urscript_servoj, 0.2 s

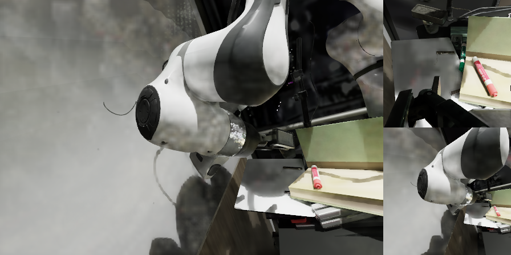R joints 28 8 17 -131 -24 88 -17, 289 136 214, -24 -77 -59, -96 29 1, 89. Camera 204 602 419, 49 -86 -18, -83 -39 -39
servoj([0.4879, 0.1427, 0.2895, -2.2949, -0.4236, 1.5408, -0.3044])
rq_move(0)

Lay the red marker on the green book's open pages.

servoj([0.5026, 0.2042, 0.2952, -2.2297, -0.4257, 1.4681, -0.2717])
rq_move(1)
